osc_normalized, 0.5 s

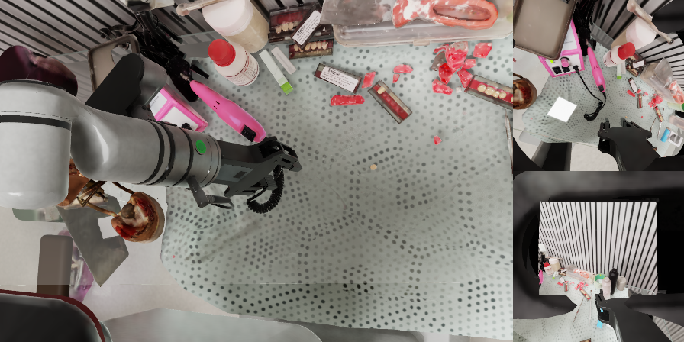R 241 -426 234, 76 29 -58, 37 -93 1, 66. L 221 -9 81, 1 -30 -95, 54 -80 26, 34. Camera 158 -200 727, 9 32 -94, 4 -95 -32

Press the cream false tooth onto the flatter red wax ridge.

[0.000, 0.000, 0.000, 0.000, 0.000, 0.000, -1.00, 0.055, -0.364, -0.103, 0.278, -0.007, -0.080, 0.34]
